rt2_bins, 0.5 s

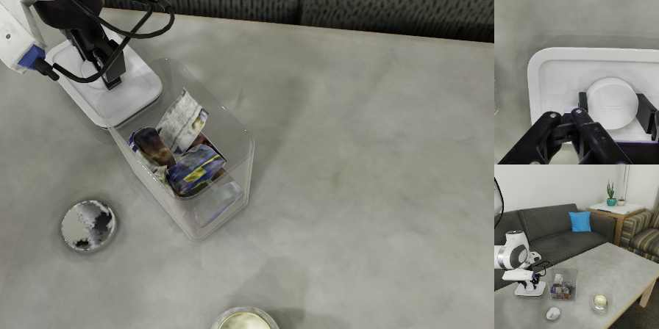R 503 224 39, 1 0 -100, -62 79 0, 51. Camera 681 -205 579, 2 45 -89, 100 -5 -1

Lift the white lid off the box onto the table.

0 128 128 128 128 129 128 71
